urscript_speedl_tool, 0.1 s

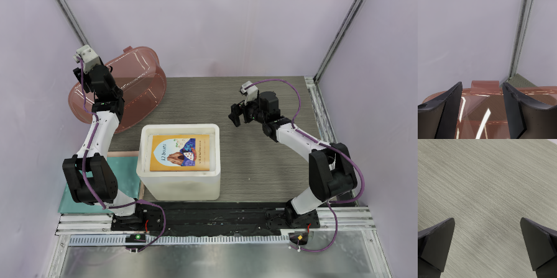R 111 784 592, -57 39 72, 78 0 62, 89. L -457 595 624, -73 -4 68, 68 3 73, 49. Camera 948, -2 87 50, 100 2 0

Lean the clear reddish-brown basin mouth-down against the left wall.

speedl(in_tool([0.000, 0.000, 0.000, 0.00, 0.00, 0.00]), a=5) # right
rq_move(0) # right
speedl(in_tool([0.000, 0.000, 0.000, 0.00, 0.00, 0.00]), a=5) # left
rq_move(113) # left
